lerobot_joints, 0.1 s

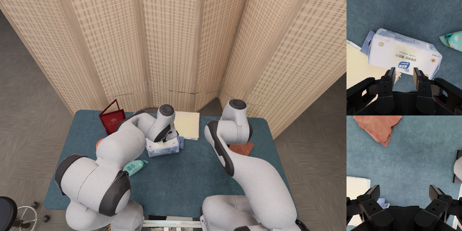R joints 0 -39 1 -153 -1 112 44, 329 -252 306, -3 -2 -100, -100 -2 3, 85. L joints -19 -11 -7 -146 9 140 74, 419 61 211, 14 7 -99, -47 88 0, 32. Camera -132 23 1219, 57 -2 -82, 1 -100 2
{"right_j1.pos": -0.2, "right_j2.pos": -39.5, "right_j3.pos": 0.8, "right_j4.pos": -152.7, "right_j5.pos": -0.7, "right_j6.pos": 111.8, "right_j7.pos": 44.4, "right_grip.pos": 100, "left_j1.pos": -19.2, "left_j2.pos": -11.2, "left_j3.pos": -7.3, "left_j4.pos": -146.2, "left_j5.pos": 9.2, "left_j6.pos": 140.0, "left_j7.pos": 73.5, "left_grip.pos": 37}

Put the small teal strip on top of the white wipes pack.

{"done": true}
